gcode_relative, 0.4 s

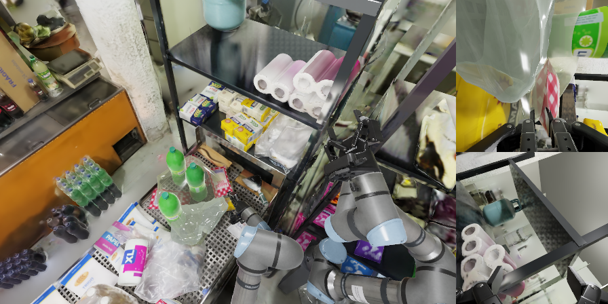R 239 -281 866, 72 -66 19, -41 -19 89, 88. L 575 -200 103, 93 -26 -26, 25 -7 97, 18. Camera 178 274 1341, 38 -45 -81, -76 -65 0

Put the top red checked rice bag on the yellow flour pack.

T1 G91 G1 X0.0 Y0.0 Z0.0 A0.0 B0.0 C0.0 S87.2
T2 G91 G1 X-13.0 Y6.8 Z-2.0 A-0.4 B-1.6 C-1.3 S0.0
